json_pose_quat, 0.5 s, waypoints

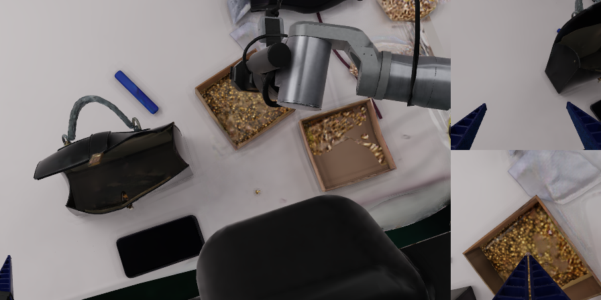R 410 -125 58, 31 15 -94, -30 -92 -25, 5. L 240 408 198, 74 -33 -59, -40 -92 2, 103. Camera 140 18 1096, 15 -5 -99, -32 -95 0
{"right": {"position": [0.410, -0.125, 0.058], "rotation": [0.103, -0.969, 0.171, -0.142], "gripper": 0.005}, "left": {"position": [0.240, 0.408, 0.198], "rotation": [0.099, 0.873, -0.177, 0.444], "gripper": 0.103}}

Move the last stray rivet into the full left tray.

{"right": {"position": [0.408, -0.125, 0.030], "rotation": [0.102, -0.970, 0.171, -0.140], "gripper": 0.000}}
